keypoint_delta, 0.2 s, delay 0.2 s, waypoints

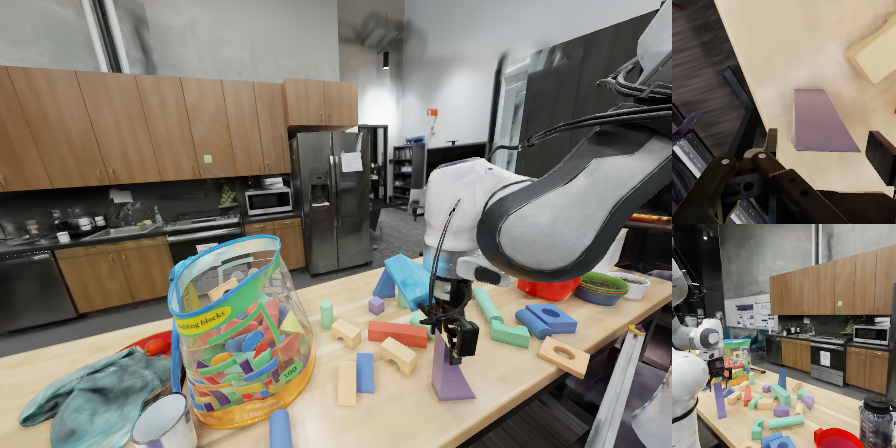R 186 354 351, 0 100 0, -2 0 100, 70. Camera 475, -2 27 96, 100 7 0

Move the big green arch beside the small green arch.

R502446507501500483500499520
